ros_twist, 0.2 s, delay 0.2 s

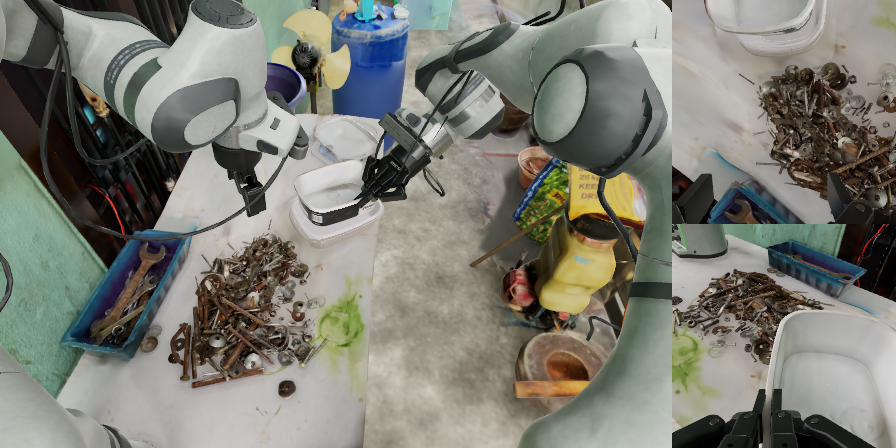R 551 -35 136, -44 70 -57, 81 58 10, 7. L 434 182 241, 19 13 -97, -81 -54 -23, 86. Camera -78 -21 739, 68 4 -74, 8 -100 1

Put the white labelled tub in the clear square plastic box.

right_twist: {linear: {x: -0.002, y: 0.003, z: -0.043}, angular: {x: -0.02, y: 0.04, z: 0.02}}
right_gripper: {position: 0.000}
left_twist: {linear: {x: 0.000, y: 0.000, z: 0.000}, angular: {x: 0.00, y: 0.00, z: 0.00}}
left_gripper: {position: 0.086}
